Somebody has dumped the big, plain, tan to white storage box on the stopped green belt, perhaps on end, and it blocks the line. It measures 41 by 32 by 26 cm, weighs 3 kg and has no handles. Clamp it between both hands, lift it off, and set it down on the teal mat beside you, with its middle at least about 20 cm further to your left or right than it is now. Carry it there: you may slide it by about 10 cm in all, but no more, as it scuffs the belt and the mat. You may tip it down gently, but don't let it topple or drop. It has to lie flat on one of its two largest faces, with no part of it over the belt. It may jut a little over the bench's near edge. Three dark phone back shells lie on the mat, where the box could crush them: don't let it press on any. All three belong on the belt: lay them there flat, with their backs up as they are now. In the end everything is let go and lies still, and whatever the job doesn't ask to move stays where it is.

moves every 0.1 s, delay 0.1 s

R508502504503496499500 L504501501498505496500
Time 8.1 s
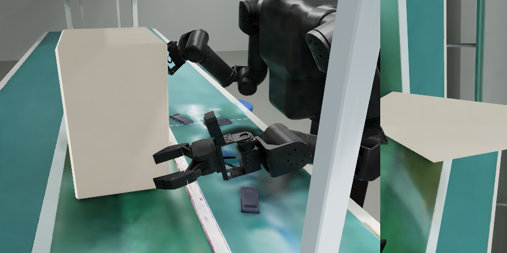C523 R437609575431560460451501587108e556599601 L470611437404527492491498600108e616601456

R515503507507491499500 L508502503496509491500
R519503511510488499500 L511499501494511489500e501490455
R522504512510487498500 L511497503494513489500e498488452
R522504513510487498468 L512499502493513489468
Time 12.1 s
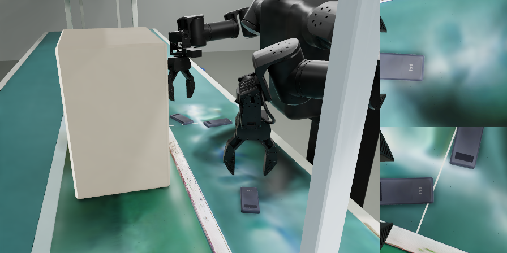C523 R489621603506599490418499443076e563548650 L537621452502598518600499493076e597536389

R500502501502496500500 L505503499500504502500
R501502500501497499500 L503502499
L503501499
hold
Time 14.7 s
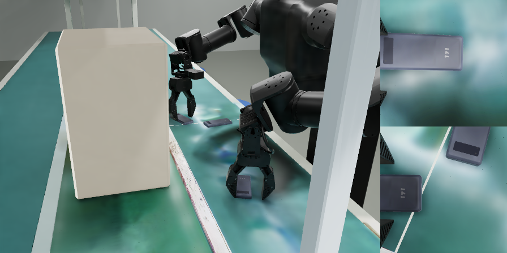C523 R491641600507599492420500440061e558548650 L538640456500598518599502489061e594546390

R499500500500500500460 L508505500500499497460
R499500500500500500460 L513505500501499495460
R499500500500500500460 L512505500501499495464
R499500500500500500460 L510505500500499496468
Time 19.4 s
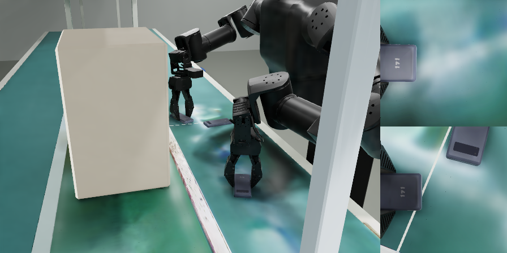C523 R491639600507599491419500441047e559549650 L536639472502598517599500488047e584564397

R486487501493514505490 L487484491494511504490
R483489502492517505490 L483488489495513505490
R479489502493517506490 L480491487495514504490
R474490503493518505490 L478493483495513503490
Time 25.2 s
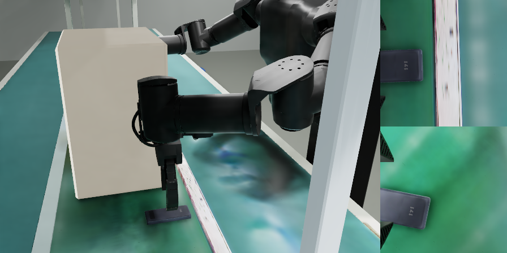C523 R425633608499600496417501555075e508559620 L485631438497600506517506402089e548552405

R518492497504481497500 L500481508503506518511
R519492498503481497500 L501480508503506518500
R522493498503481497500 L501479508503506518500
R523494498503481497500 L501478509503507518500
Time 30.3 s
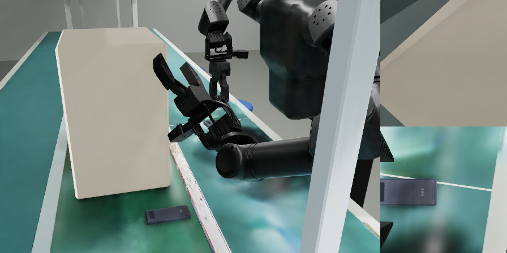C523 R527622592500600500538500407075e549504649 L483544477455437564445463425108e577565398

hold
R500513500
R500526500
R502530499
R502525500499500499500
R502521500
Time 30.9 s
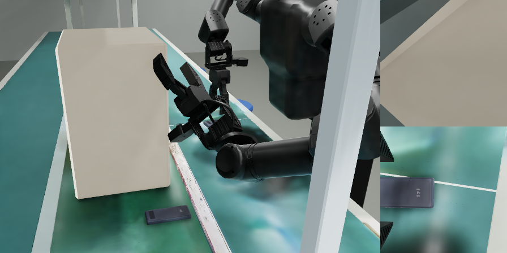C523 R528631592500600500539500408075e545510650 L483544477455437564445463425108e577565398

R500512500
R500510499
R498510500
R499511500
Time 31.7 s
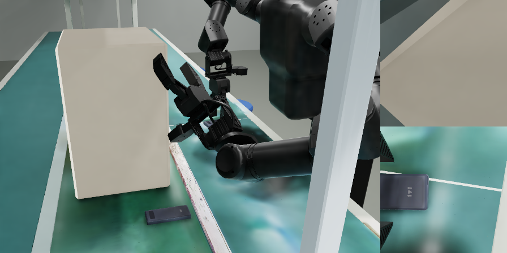C523 R528639592501600500539499408075e542516650 L483544477455437564445463425108e577565398

R499507500
R499504500500500501460
R499502500500500501460
R500500500500500500460
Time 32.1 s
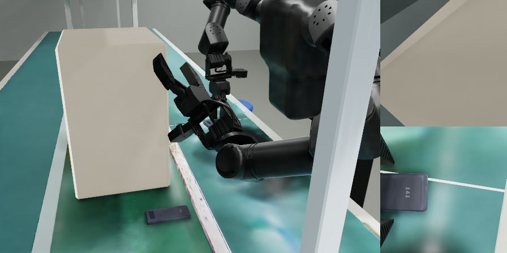C523 R528641592500600500539500408060e541518650 L483544477455437564445463425108e577565398

R499500500500500500460
R499500500500500500460
R499500500500501500460
R499500500500500500460
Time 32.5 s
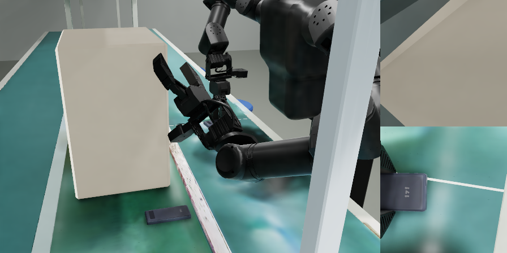C523 R528641592500600500539500408047e541518650 L483544477455437564445463425108e577565398

hold
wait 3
R495492501500501500490
R491483503500503500490
R485482507501510501490
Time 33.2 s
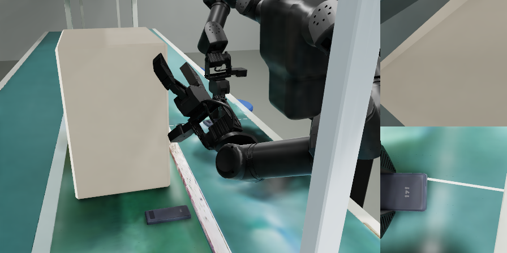C523 R527639592501600500538500407047e542517650 L483544477455437564445463425108e577565398

R482485509502516501490
R477488512502519502490
R473490515502520502490
R471492516502519501490
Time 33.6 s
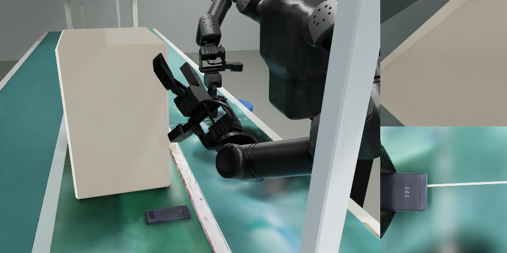C523 R520634595500600501516501401047e545511650 L483544477455437564445463425108e577565398

R469493517501517501490
R468494516501516502490
R468495516501515501490
R469497516501514501490
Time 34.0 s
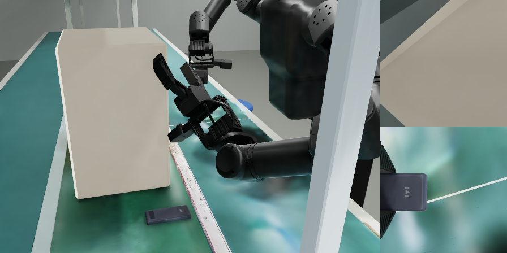C523 R508631602500600503492503400047e546510650 L483544477455437564445463425108e577565398

R469498516501514501490
R470498515501514501490
R469498514500514501490
R469499514500513501490
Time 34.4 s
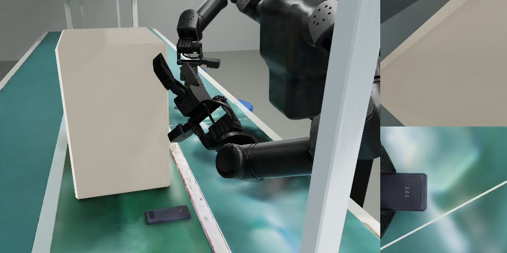C523 R496630608500600504472504404047e544512650 L483544477455437564445463425108e577565398

R469499515500513501490
R469500515500513500490
R469500515500513500490
R469501514500513501490e489511498
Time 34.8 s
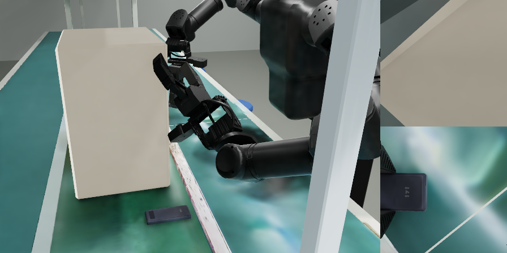C523 R484630614500600505455504411047e541517650 L483544477455437564445463425108e577565398

R470501514500513501490
R472503515500513500490
R471503514499513500490
R470503514499513500490
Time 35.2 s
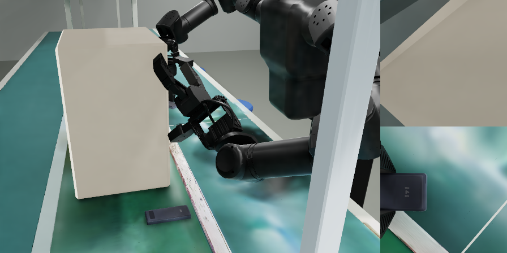C523 R472631620500600504439504421047e537522649 L483544477455437564445463425108e577565398

R469503514500514501490
R469505513499515501490
R470505513499515501490
R470506514499516501490
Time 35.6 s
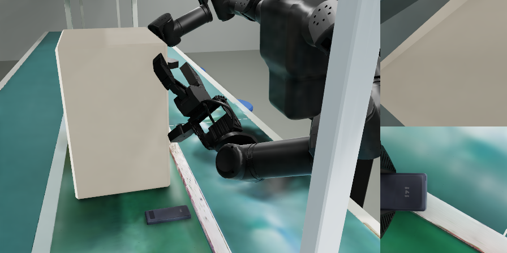C523 R460632626501600504425503434047e533530647 L483544477455437564445463425108e577565398

R472507511498515500490
R482505507499510500490
R485505505499510501490
R486507506499511501490
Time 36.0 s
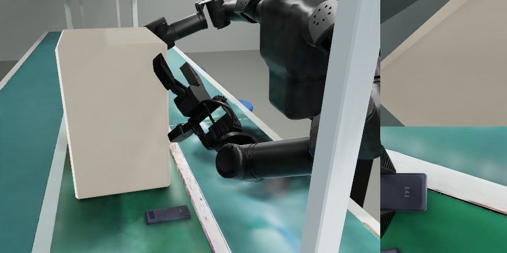C523 R451635630501600503414502449047e528538645 L483544477455437564445463425108e577565398

R487508505498511500490
R491505503498508500490
R494505502499506500490
R496506502500505500490
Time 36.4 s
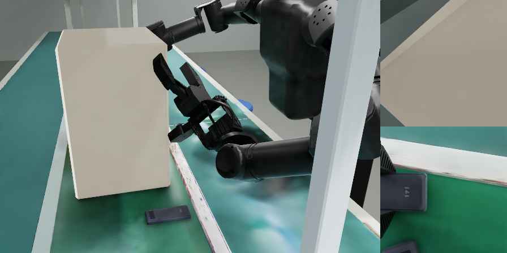C523 R446638632500600501408501461047e526541643 L483544477455437564445463425108e577565398

R497507500499504500490
R497506501499504500490
R497507501499504500490
R497507501500504500490
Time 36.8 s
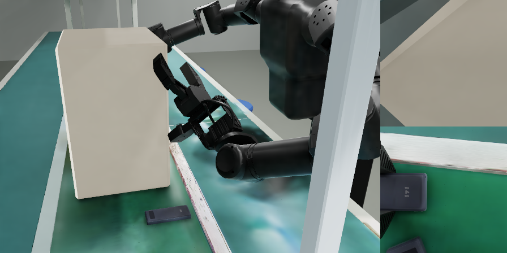C523 R445640633500600500406500466047e525543642 L483544477455437564445463425108e577565398

R497505500500503500490
R499502500
hold
hold
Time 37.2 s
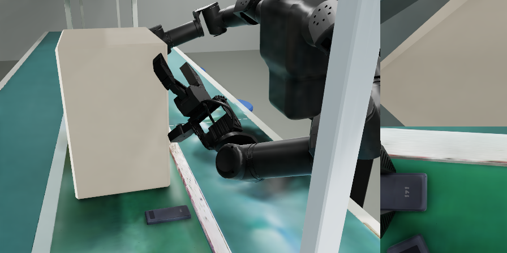C523 R444642633500600500405500469047e525545641 L483544477455437564445463425108e577565398

hold
R500500501500500500530
R500500501500500500530
R500500500500500500527
R500500500500500500513
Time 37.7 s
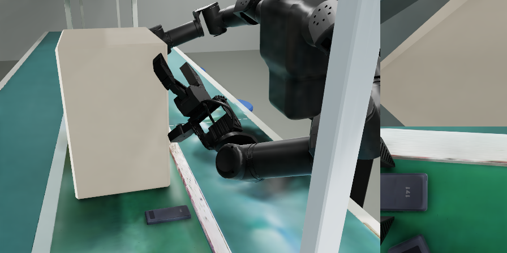C523 R444642633500600500405500469067e525545641 L483544477455437564445463425108e577565398

hold
hold
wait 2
R501489497
R502478495
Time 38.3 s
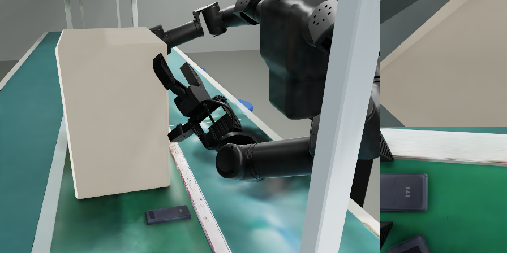C523 R444641633500600500405500469075e525543642 L483544477455437564445463425108e577565398

R502473492499494506500
R502475490499489512500
R508477490500487513533
R510479488500486513533
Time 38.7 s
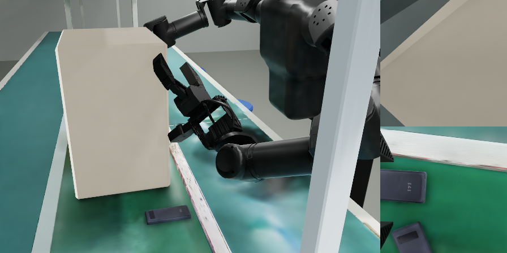C523 R443631630488599498409488460078e531533646 L483544477455437564445463425108e577565398

R510478487501487513526
R511478487501488513512
R511478485501488514500
R511478485501488514500
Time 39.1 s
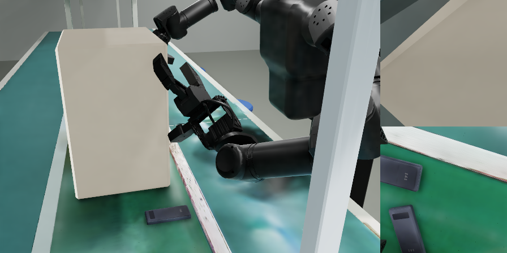C523 R445621624467594494422470445108e539517649 L483544477455437564445463425108e577565398

R510477483501488514500
R509476483501489515500
R509476482501490515500
R510477480501490515500
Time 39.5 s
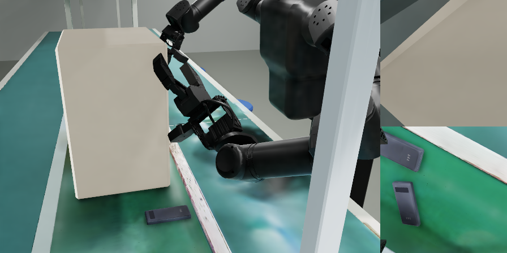C523 R448611617448585488441455433108e548505649 L483544477455437564445463425108e577565398

R509476479501490515500
R509476479500490515500e515480494
R508476479500490516500e513483494
R510479480501491515500
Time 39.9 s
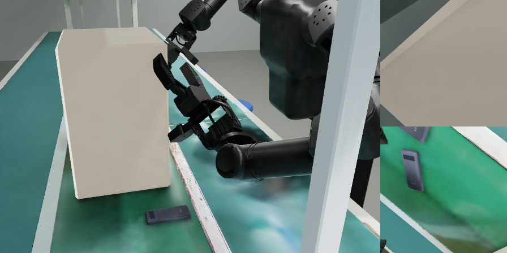C523 R450600608432570479464443426108e555497647 L483544477455437564445463425108e577565398

R511480478500491515500
R509478478500491515500
R509478478500492515500
R508477477500492516500
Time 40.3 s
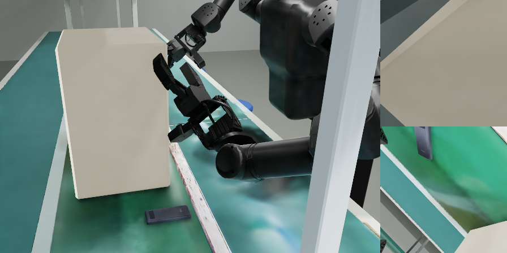C523 R453590599421553470488439422108e559494646 L483544477455437564445463425108e577565398

R508479476500492516500
R508479477500492515500
R508480476499491515500
R508480476499491516500
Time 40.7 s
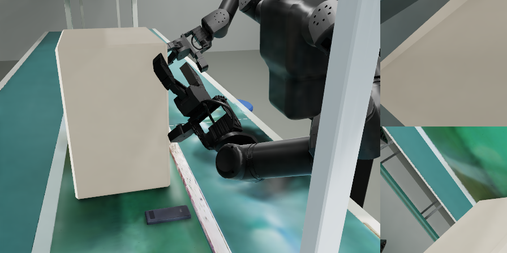C523 R455579590415533460513439422108e560496647 L483544477455437564445463425108e577565398

R508482476499492516500
R508482475499492516500
R507482476499492516500
R506482477500492516500
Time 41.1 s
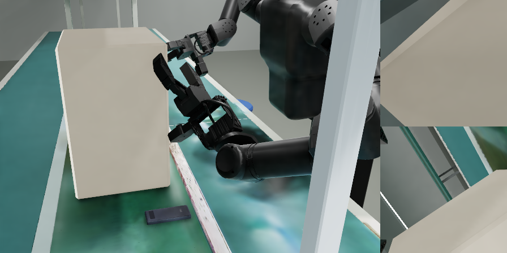C523 R458570580415511449538445425108e556503649 L483544477455437564445463425108e577565398

R506482477500492516500
R505482478499492516500
R504483478499493517500
R504482477499493517500
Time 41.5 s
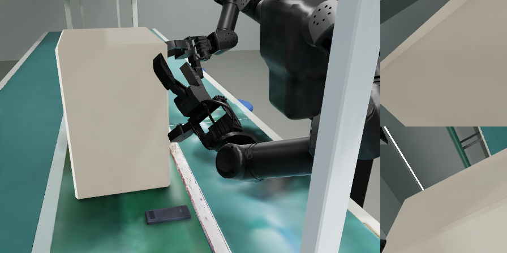C523 R461561570421491439558457431108e551512651 L483544477455437564445463425108e577565398

R504483477499492517500
R503482477500492518500
R502483477499493518500
R503482478499493518500
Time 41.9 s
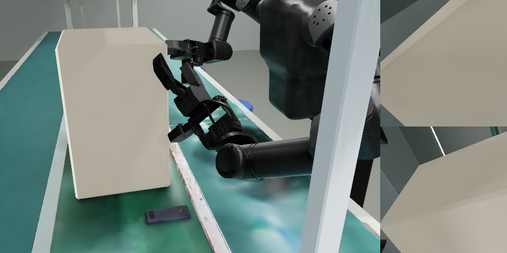C523 R463554560433472431575474439108e544523651 L483544477455437564445463425108e577565398

R503484478499492518500
R501484479499492518500
R501486478499492518500
R502487480499493517500
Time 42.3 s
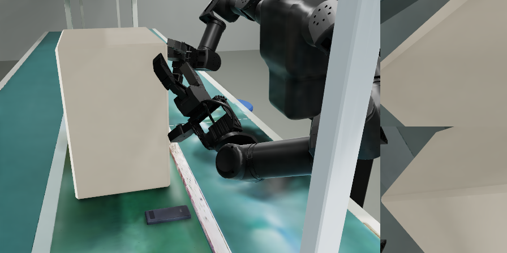C523 R464548552451457424585493448108e537534649 L483544477455437564445463425108e577565398

R500491488499496511500
R500493490499496510500
R501493488499495512500
R500493488499495511500
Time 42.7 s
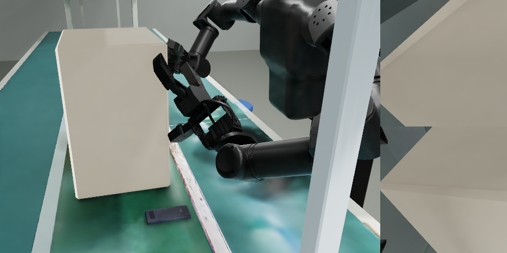C523 R465545546465449421589508455108e531540645 L483544477455437564445463425108e577565398

R500496493500497506500
R499497495500499504500
R499498494500499504500
R499497492499499504500
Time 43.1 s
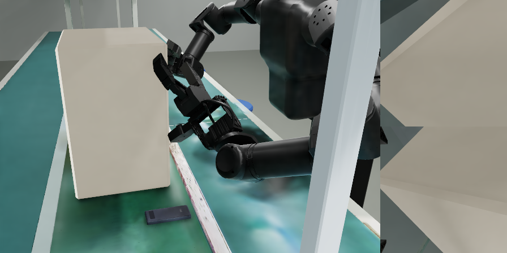C523 R465544543473446420590516459108e528544643 L483544477455437564445463425108e577565398

R500497492499498504500e498511495
R500497493499498504500e498511496
R498499495
R499500497
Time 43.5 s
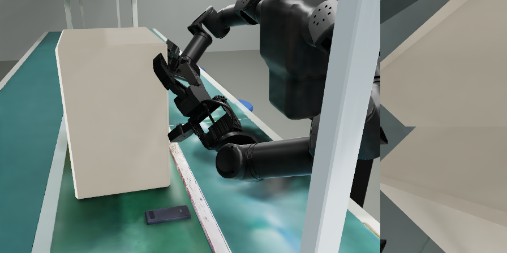C523 R465542540478444420589521460108e526548641 L483544477455437564445463425108e577565398

hold
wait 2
R501500494 L499500505
R503500489 L497500510
R503500491 L498499508
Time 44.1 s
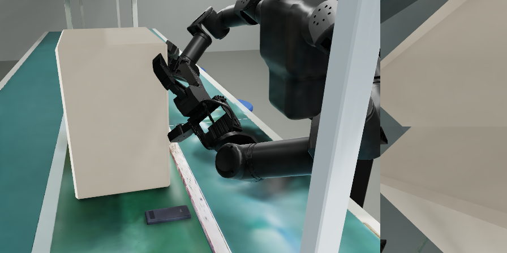C523 R465543538478444420589521460108e526548641 L483545479455437564445463425108e577565398

R503499494 L499499505
R503499494 L499499505
R504500493500499501500 L500499507
R505500493 L501500507
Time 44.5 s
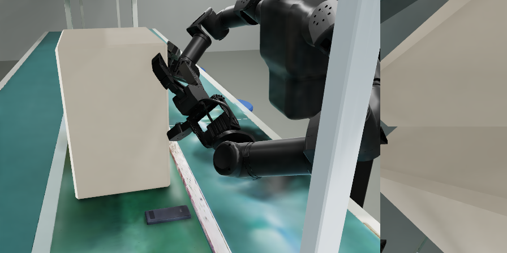C523 R466543536478444420589521460108e525549640 L482545481455437564445464425108e576567399

R503500496 L501500504
R505501495501498500500 L502501504
R507502494 L502501505499501500500
R508502493501497501500 L503502506
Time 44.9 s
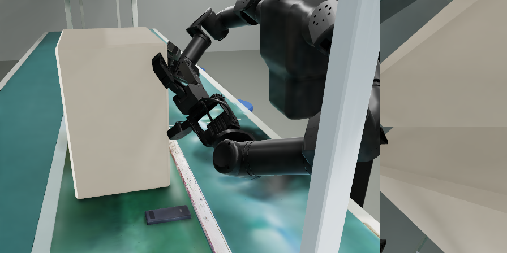C523 R466543535478444420589521460108e525549640 L482545482455437563445464424108e576567400

R509502492501497501500 L504503507
R509502492501497501500 L504502507
R509502492501497501500 L504502507
R509502492501497501500 L504503507
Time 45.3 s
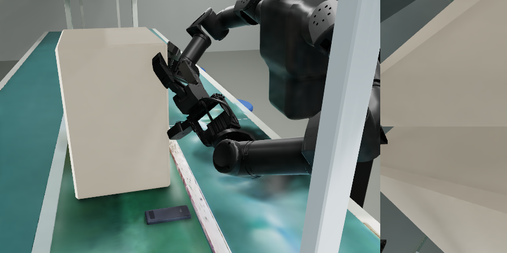C523 R466543535478444420589522460108e525549640 L482545482454437563446464424109e576567400

R509502492501497501500 L504503507
R509502492501497501500 L504503507
R509502492501497501500 L504503507
R509502492501497501500 L504503507
R509502492501497501500 L504503507
R508501493500497501500 L503502507
R508500494500497501500 L502501507
R506499493500497500500 L501499507
R505497493501497500500 L500498506
R502495492501497499500 L497496505499502499500
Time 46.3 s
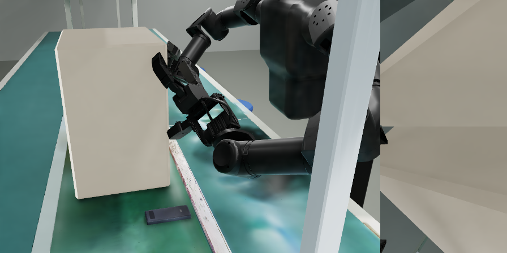C523 R466543535478444420589521460108e525549640 L482544482454437563446464424109e576567399

R500494491501497499500 L495495505
R497492490501497498500 L491493504499502497500
R494490489502497497500 L488491503500502496500
R491489488502497496500 L485489503500502495500
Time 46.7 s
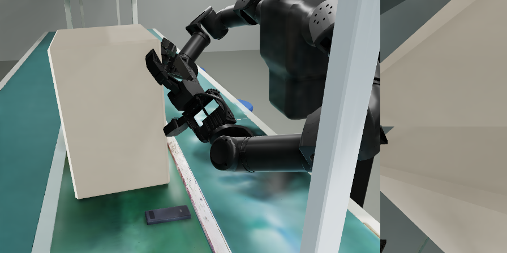C523 R461540534476446420590518460108e524548640 L477542481452438562444467424109e574566399

R489488487502497495500 L483489503500502495500
R487488487502497496500 L482489503499501496500
R487488487502497497500 L482490503499502496500
R486489486501497498500 L481490503500502497500
